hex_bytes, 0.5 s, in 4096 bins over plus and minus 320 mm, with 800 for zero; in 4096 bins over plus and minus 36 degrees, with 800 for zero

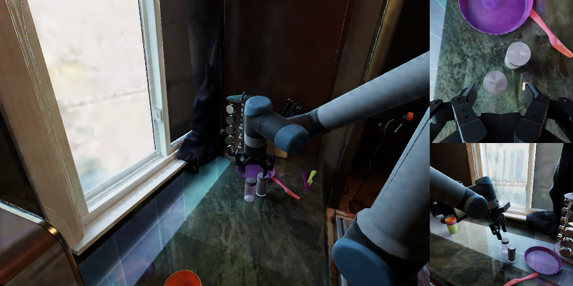R 153 414 674, 9 95 29, 96 0 -29, 66. Camera 551, 1 40 92, 100 -1 0

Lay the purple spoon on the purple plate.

8858667657FD73185F384
